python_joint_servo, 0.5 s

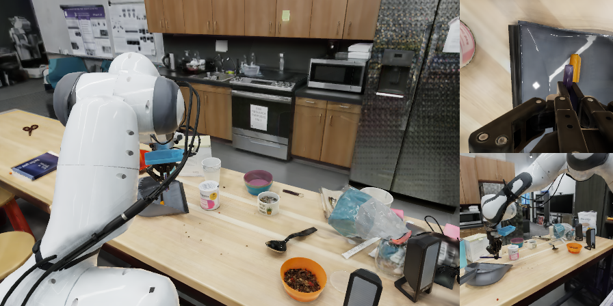R joints 20 32 12 -96 -6 128 -6, 577 346 91, -3 1 -100, -64 76 3, 9. Camera -152 -312 679, 80 42 -43, 45 -89 -3
arm.servo_j([0.353, 0.566, 0.207, -1.677, -0.106, 2.230, -0.112])
arm.gripper.move(0.009)

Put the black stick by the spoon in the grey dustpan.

arm.servo_j([0.375, 0.641, 0.188, -1.676, -0.153, 2.326, -0.097])
arm.gripper.move(0.000)
